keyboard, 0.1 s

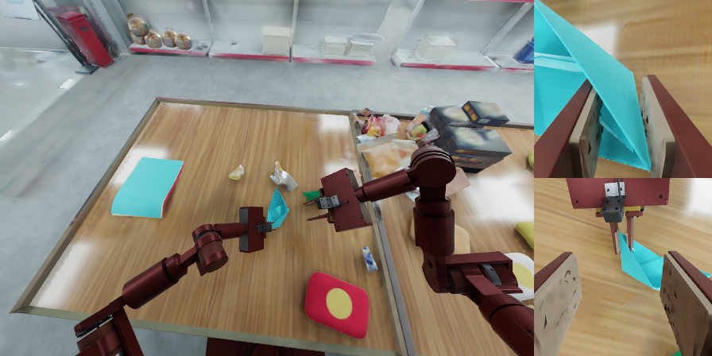R 132 493 195, -65 76 2, -16 -15 98, 36. L 24 682 209, 65 70 29, 3 36 -93, 15. Base. Head 0 58. Camera 744, 1 85 53, 100 -1 0

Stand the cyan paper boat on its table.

L> x3
